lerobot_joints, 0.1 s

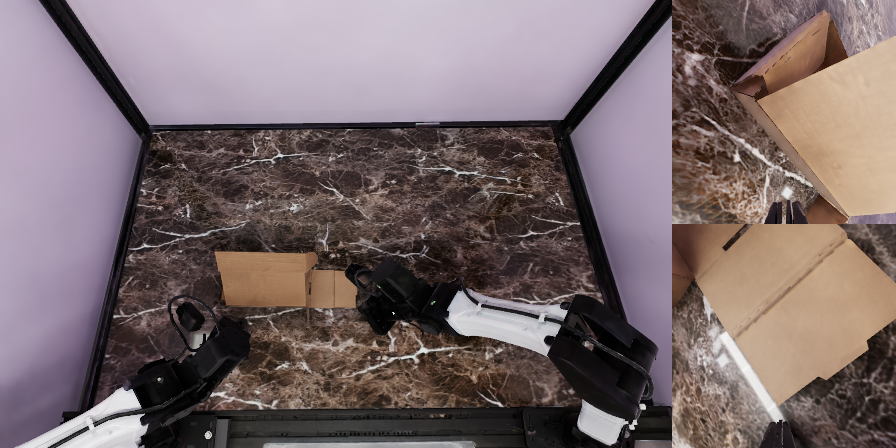R joints 58 117 66 -7 -12 14, 243 2 15, 13 55 -83, 71 -63 -31, 2. L joints -53 55 23 -23 -25 -99, 200 253 85, 65 -16 -74, 58 -52 63, 2. Camera 40 58 908, 42 0 -91, -1 -100 -1
{"right_j1.pos": 58.3, "right_j2.pos": 116.6, "right_j3.pos": 65.9, "right_j4.pos": -7.2, "right_j5.pos": -12.4, "right_j6.pos": 14.0, "right_grip.pos": 2, "left_j1.pos": -53.0, "left_j2.pos": 54.7, "left_j3.pos": 22.8, "left_j4.pos": -22.7, "left_j5.pos": -25.4, "left_j6.pos": -99.4, "left_grip.pos": 2}

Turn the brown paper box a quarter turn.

{"right_j1.pos": 59.5, "right_j2.pos": 115.3, "right_j3.pos": 66.9, "right_j4.pos": -3.5, "right_j5.pos": -9.1, "right_j6.pos": -14.4, "right_grip.pos": 3, "left_j1.pos": -44.9, "left_j2.pos": 48.6, "left_j3.pos": 15.4, "left_j4.pos": -14.5, "left_j5.pos": -18.6, "left_j6.pos": -105.1, "left_grip.pos": 1}
